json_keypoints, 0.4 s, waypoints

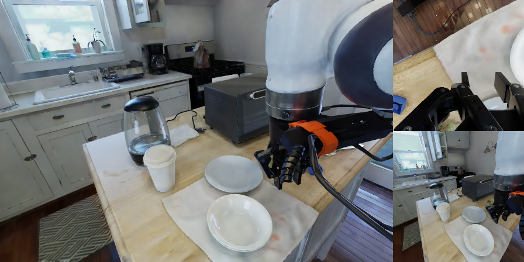R 424 137 105, -5 -11 -99, 48 87 -12, 39. Camera 289 477 404, 71 -53 -46, -63 -78 -6
{"arm": {"points": [429.5, 150.9, 224.1, 409.4, 111.8, 108.7, 437.7, 162.7, 101.4]}}

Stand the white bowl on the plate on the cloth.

{"arm": {"points": [457.5, 214.6, 205.8, 429.2, 164.4, 96.5, 457.9, 213.9, 82.2]}}
